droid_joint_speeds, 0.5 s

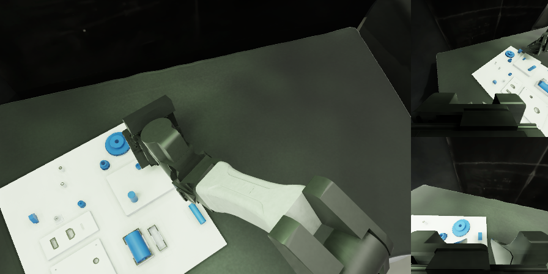R joints 32 120 74 18 12 8, 488 19 60, 84 28 -47, 31 -95 -2, 58. L joints 41 97 75 -43 45 55, 343 425 135, 69 -33 -64, -42 -91 1, 25. Camera 140 -7 754, 41 -12 -90, -29 -96 0

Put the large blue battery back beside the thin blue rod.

[0.16, -0.14, 0.13, -0.62, 0.10, 0.17, 0.24, 0.24, 0.20, 0.25, -0.14, 0.01, 0.13, 0.66]
